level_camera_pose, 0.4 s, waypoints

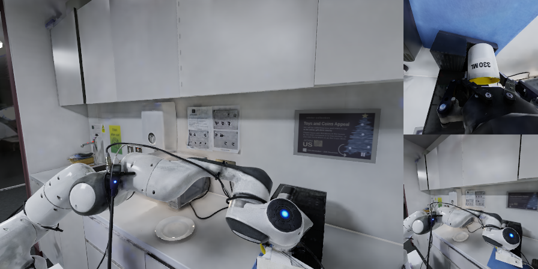R 252 474 597, 25 73 63, -93 0 36, 82. Camera 574, 0 13 99, 100 2 0
R563618399525573563407500536082

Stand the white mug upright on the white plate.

R564616400525573563407500536042
